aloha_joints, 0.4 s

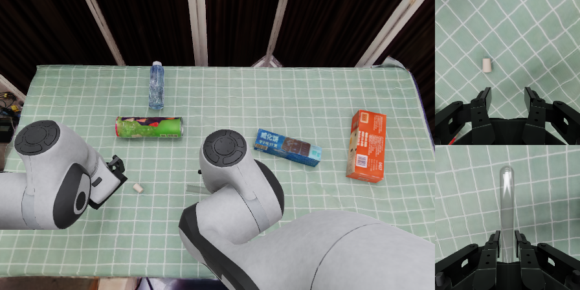R joints 3 4 28 -147 -4 151 85, 381 -19 107, -1 -1 -100, -100 9 1, 19. L joints -8 -4 14 -159 3 154 85, 383 285 104, -1 1 -100, -80 60 1, 46. Camera 229 -13 834, 37 2 -93, 6 -100 0
[-0.143, -0.078, 0.239, -2.771, 0.053, 2.687, 1.479, 0.55, 0.049, 0.076, 0.487, -2.572, -0.076, 2.629, 1.480, 0.22]

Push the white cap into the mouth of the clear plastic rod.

[-0.183, 0.036, 0.200, -2.726, -0.031, 2.762, 1.459, 0.55, -0.005, -0.046, 0.469, -2.687, 0.042, 2.647, 1.092, 0.00]
